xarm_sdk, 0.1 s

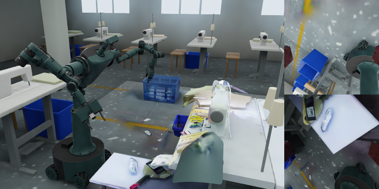R 583 -524 110, 40 24 -88, -58 -68 -45, 86. L 492 553 93, -37 19 -91, 49 -79 -36, 86. Base. Head 5 60. Camera 1366 -1700 806, -36 87 -34, 92 38 0
right.set_servo_cartesian([582.7, -523.8, 110.3, -153.2, -7.6, -44.2])
right.set_gripper_position(850)
left.set_servo_cartesian([492.5, 552.8, 93.3, -158.2, 11.7, 36.3])
left.set_gripper_position(850)
base.move(0.0, 0.0, 0.0)
head.move(5.0, 60.0)

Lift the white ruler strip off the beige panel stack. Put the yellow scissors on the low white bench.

right.set_servo_cartesian([582.6, -523.9, 110.2, -153.1, -7.7, -44.1])
left.set_servo_cartesian([492.5, 552.8, 93.2, -158.2, 11.7, 36.3])
base.move(9.7, 2.2, -0.1)
head.move(4.9, 59.8)
